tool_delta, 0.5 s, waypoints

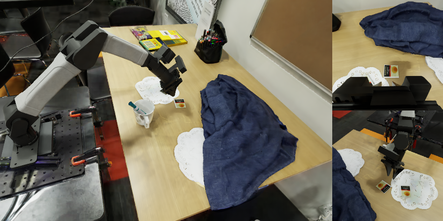R 80 583 684, 67 72 16, 19 4 -98, 32. Camera 650, 6 72 69, 100 -9 0

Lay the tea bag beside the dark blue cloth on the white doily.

R507506515497504502501
